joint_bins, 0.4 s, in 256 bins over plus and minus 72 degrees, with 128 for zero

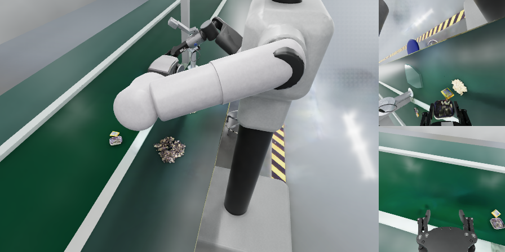R joints -6 14 25 -116 -13 51 50, 468 -327 140, 80 20 -57, 25 -97 1, 70. L joints -77 29 106 -104 27 -17 -29, 291 -121 94, -5 -66 -75, 17 73 -66, 50. Camera 65 684 663, 20 -71 -67, -96 -27 0

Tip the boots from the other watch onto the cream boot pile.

128 128 128 128 128 128 128 255 128 131 133 120 181 125 149 143
